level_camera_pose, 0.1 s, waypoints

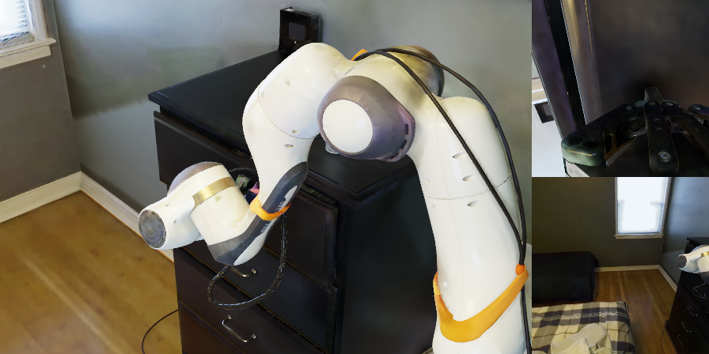R -22 775 1188, 50 34 80, -28 93 -23, 0. Camera 678, 0 52 86, 100 0 0
R494694547550534580472593477000

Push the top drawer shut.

R502694550547536580473593474000
